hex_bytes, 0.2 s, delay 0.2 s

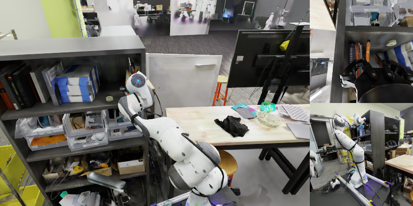R -166 533 997, -26 57 78, -96 -7 -26, 39. Camera 1129, 0 54 84, 100 0 0

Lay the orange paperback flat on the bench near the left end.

7FC803875800800800923
